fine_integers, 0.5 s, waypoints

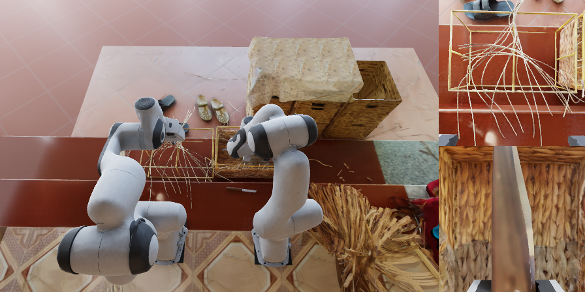R 454 -140 155, 0 0 -100, 100 0 0, 29. L 329 250 447, 1 -2 -100, 1 -100 2, 78. Camera -181 -9 1385, 47 1 -88, 1 -100 -1
45374,-14024,15462,-22240,-22179,-25,2899,32855,25030,44696,31248,153,116,7766

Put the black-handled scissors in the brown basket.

45874,-14017,7962,-22302,-22127,-12,0,32851,25030,44692,31248,153,113,7766
